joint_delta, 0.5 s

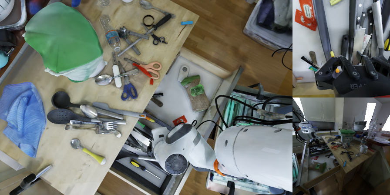R joints 0 13 10 -150 -48 169 75, 434 117 -91, 18 -7 -98, 34 94 0, 42. Camera 497 25 754, 3 -12 -99, -97 -26 0

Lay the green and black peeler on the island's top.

R467481513476540503440500
